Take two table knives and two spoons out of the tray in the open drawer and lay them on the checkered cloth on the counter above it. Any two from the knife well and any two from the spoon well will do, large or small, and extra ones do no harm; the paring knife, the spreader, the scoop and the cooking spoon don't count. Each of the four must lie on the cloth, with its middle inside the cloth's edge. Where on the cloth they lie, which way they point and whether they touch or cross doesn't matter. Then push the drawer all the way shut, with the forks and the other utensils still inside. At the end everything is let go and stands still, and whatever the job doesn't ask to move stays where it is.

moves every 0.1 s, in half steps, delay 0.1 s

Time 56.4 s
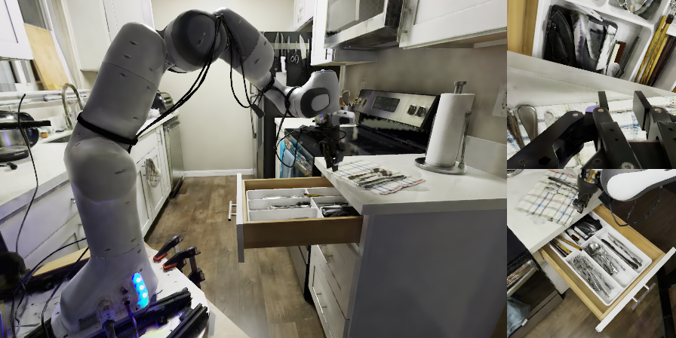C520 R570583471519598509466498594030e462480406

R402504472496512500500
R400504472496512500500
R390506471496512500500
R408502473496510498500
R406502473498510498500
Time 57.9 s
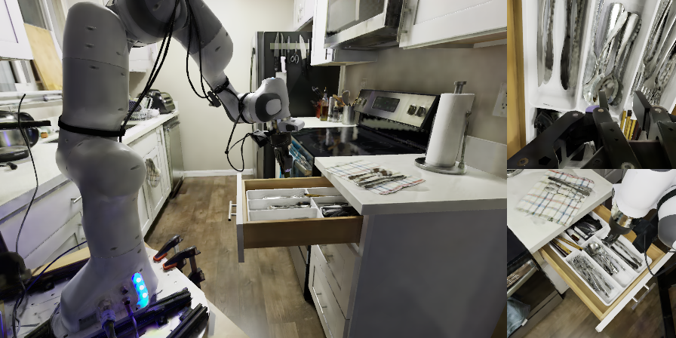C520 R526589472514599504479499598030e442467398

R410506477500510498500
R408506477500510498500
R404506475500510498500
R394508476500512500500
R412504477500510498500
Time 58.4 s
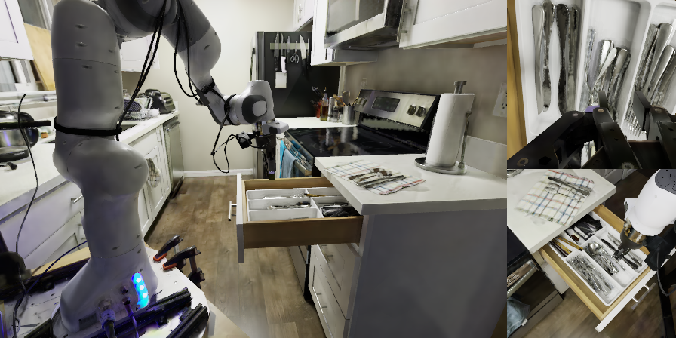C520 R511591473512599502483500599030e437464395

R410506477500510498500
R406510477500510498500
R396514476500512500500
R414510476500510498500
R414514476500510498500
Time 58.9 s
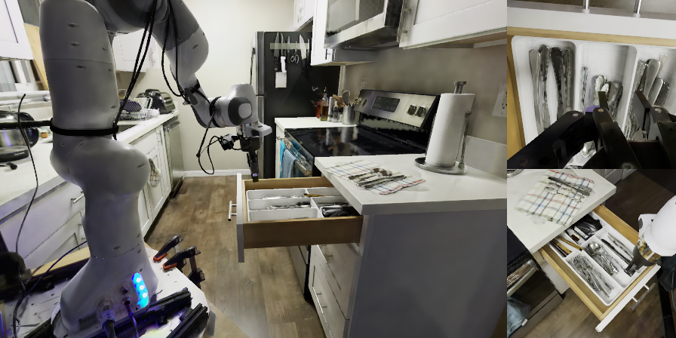C520 R496593473510599501488500599030e433463393

R412520473500510498500
R404526475500510500500
R422522474500508498500
R424530475500506498500
R424538473500506496500
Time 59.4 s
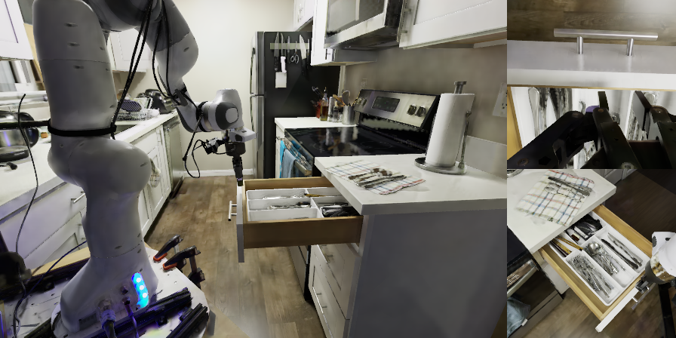C520 R483598473509600500491501600030e430462392

R416548472500504496500
R432538473
R436550474
R442562476
R440578476
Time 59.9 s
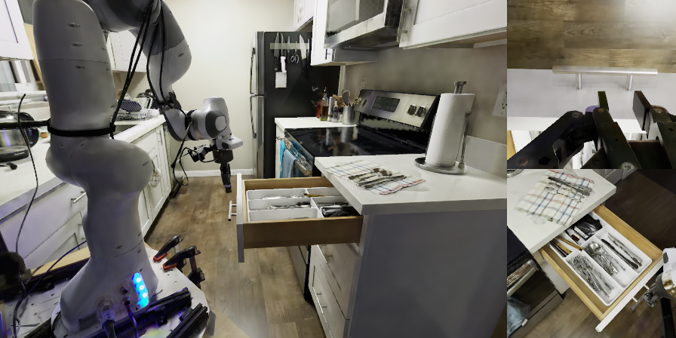C520 R471605472509600500491500600030e429462394

R450566477
R464572480
R476572482
R484574482
R486560483
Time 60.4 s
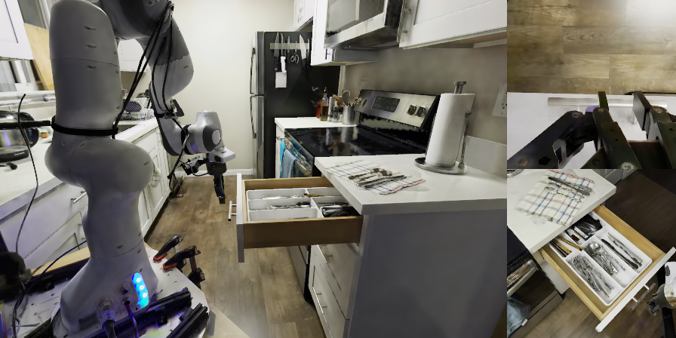C520 R466618472510600500491501600030e432465401

R494552483
R499542486
R503536490
R503532490
R501528492
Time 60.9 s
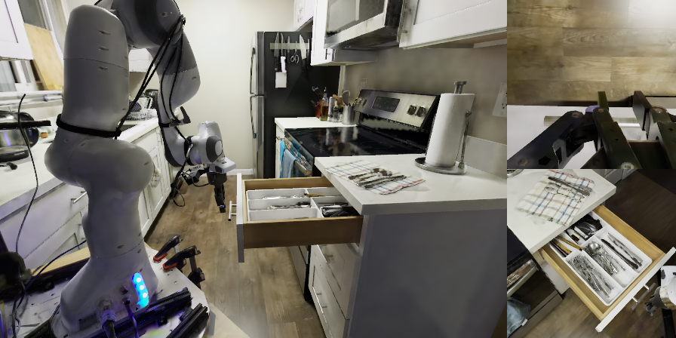C520 R467625471509600500492501600030e435469408

R499526492
R499524492
R499524490
R497522490
R495516489
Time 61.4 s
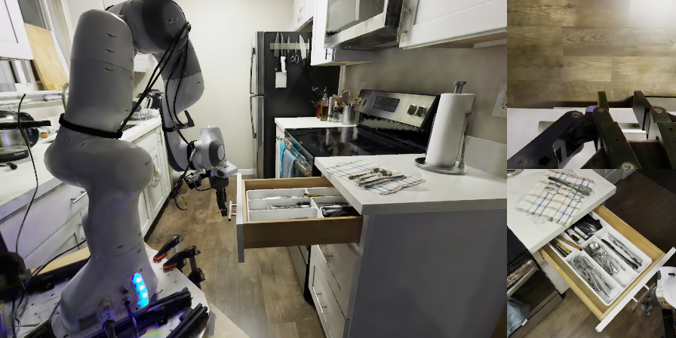C520 R468629471509600500492501600030e437471411

R493510489
R493506491
R493504489
R493502489
R493502489
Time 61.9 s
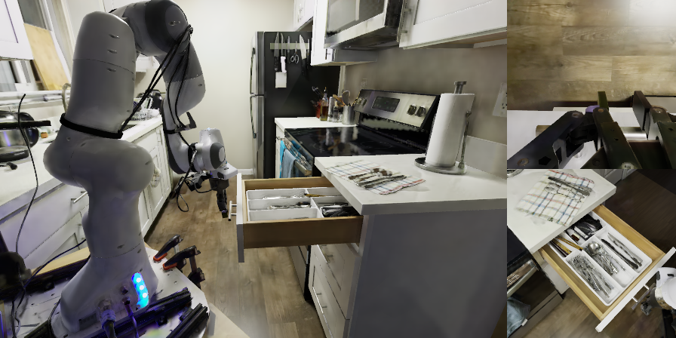C520 R468631471510599500492501600030e437472412

R493500489
R495498491
R498498496
R500496498
R500496500
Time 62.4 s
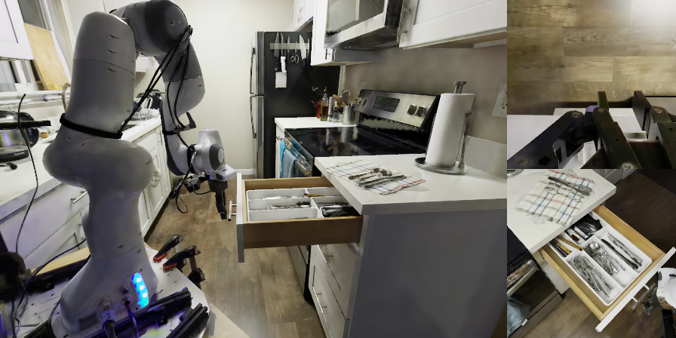C520 R467631470510599500493500600030e437472412

R500496500
R500496500
R500496500
R500496500
R500496500
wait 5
R512500499
R524500500
R536500501
R546500504
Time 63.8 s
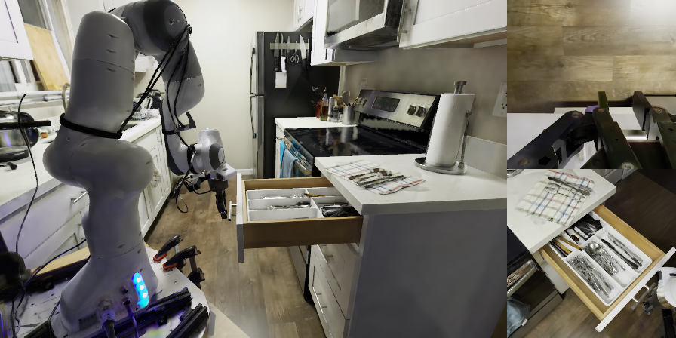C520 R468631469510599500494500600030e438472412

R560500508500498498500
R567502509
R591504513500498496500
R611506515499498494500
R605508514499498494500
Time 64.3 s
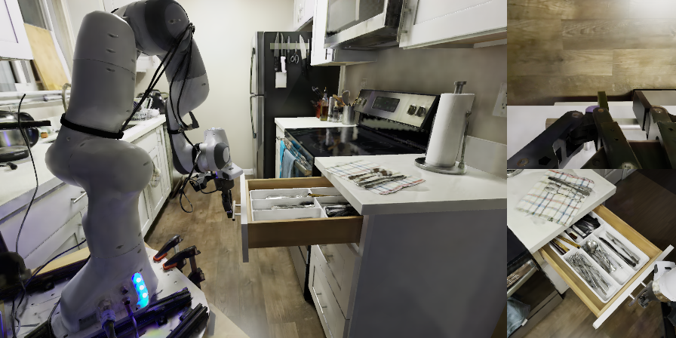C520 R477629469512599501494499600030e440472411

R613510515499498494500
R615514515497498494500
R609516515496498496500
R611516515496498496500
R615518515497498494500
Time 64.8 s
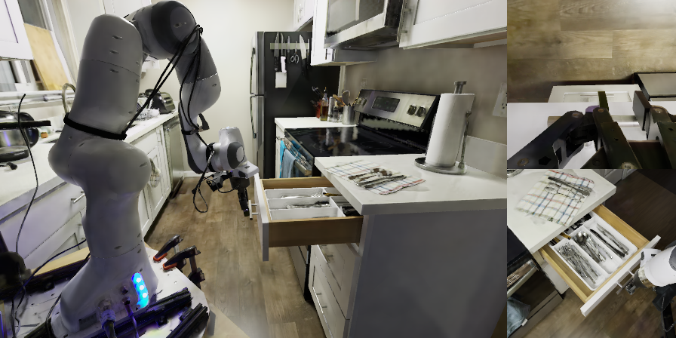C520 R494629471516599502494499600030e445475412

R607518514496498496500
R611518515496498496500
R613518515496496496500
R603518514496496496500
R607520514496498496500
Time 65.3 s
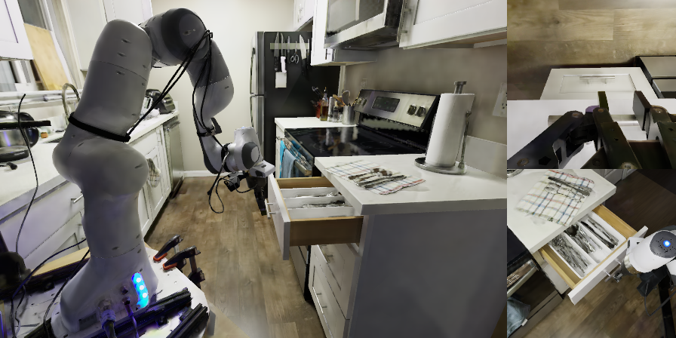C520 R511628472520598503494499600030e451478414

R609520515
R591520513496498498500
R595522513496498498500
R597522515496498498500
R577524514
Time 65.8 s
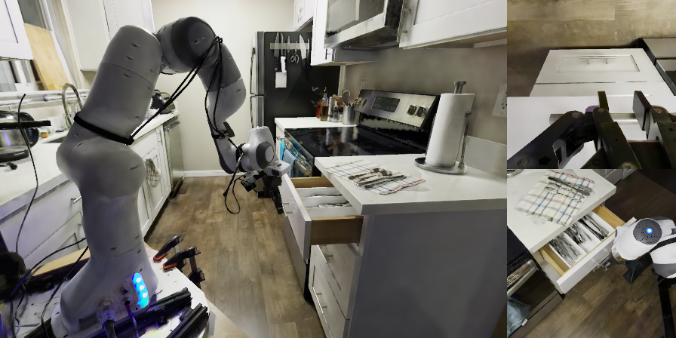C520 R527628473524597502494499600030e457483415

R581526514498498500500
R587526514498498500500
R593526513498498500500
R595526513498498500500
R593526515498498500500
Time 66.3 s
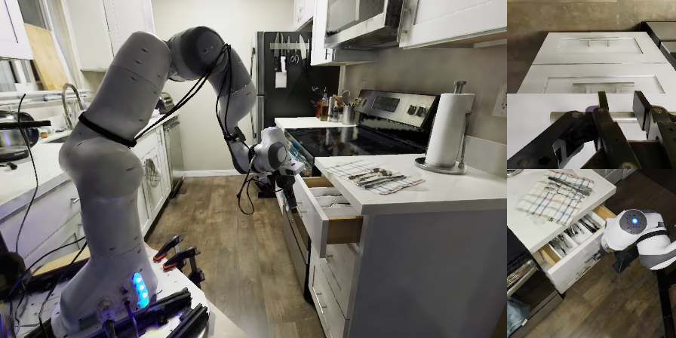C520 R542627474528596502493500600030e462487416

R591526517498500500500
R583526516
R577528518498498502500
R571530517
R567530517
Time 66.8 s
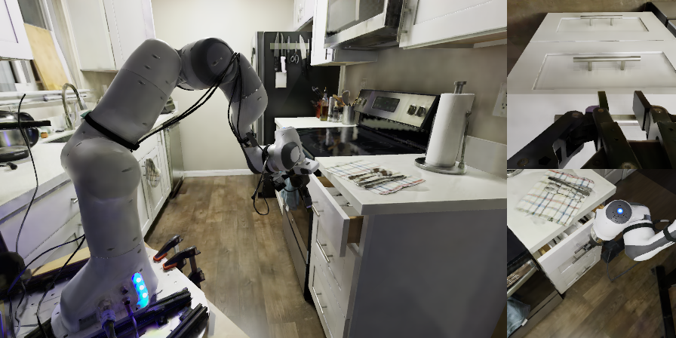C520 R556627474531595501494500600030e467493417

R561530518
R555528517
R539528516
R531528513
R527528513
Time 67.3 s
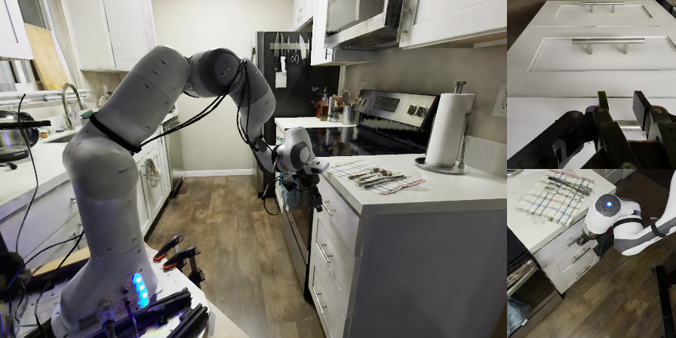C520 R565627475531595501494501600030e471497417

R521528512
R521528512
R521528510
R517526510
R519526510
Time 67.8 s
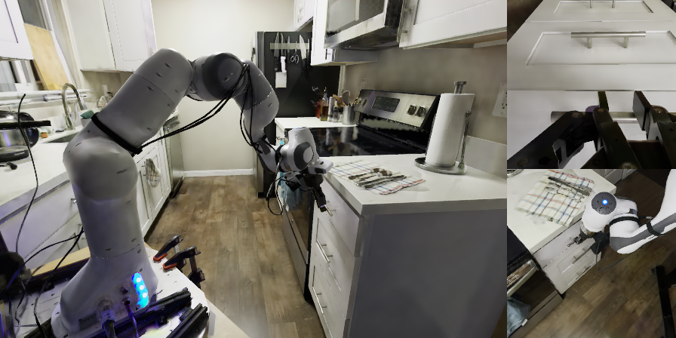C520 R568628476531595501494501600030e473499417

R521526510
R521524510
R521522508
R521520508
R521518508
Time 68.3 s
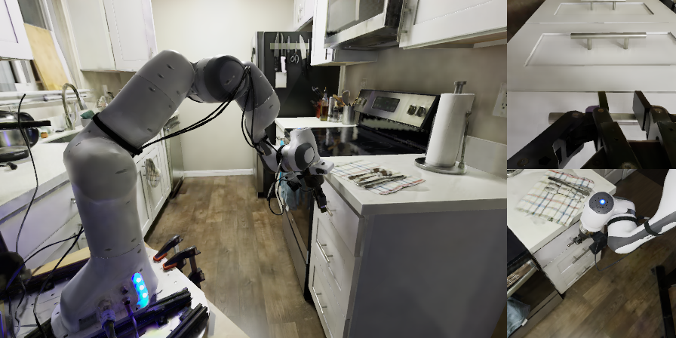C520 R568629476530595500494502600030e474501417

R521518508
R521518508
R519516508
R517508508
R515502508
